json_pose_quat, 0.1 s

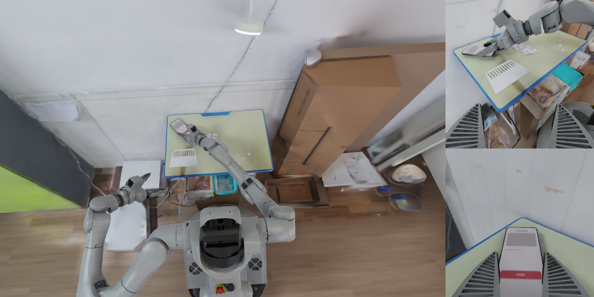R 712 218 26, 68 56 -48, 64 -77 0, 75. L 319 324 150, 55 -50 -67, -67 -74 0, 119. Camera -139 -15 1327, 47 -1 -88, -6 -100 -2
{"right": {"position": [0.712, 0.218, 0.026], "rotation": [0.175, -0.810, -0.290, -0.479], "gripper": 0.075}, "left": {"position": [0.319, 0.324, 0.150], "rotation": [0.146, 0.852, -0.328, 0.380], "gripper": 0.119}}

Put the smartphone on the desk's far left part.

{"right": {"position": [0.708, 0.221, 0.019], "rotation": [0.176, -0.809, -0.294, -0.478], "gripper": 0.066}, "left": {"position": [0.319, 0.325, 0.150]}}
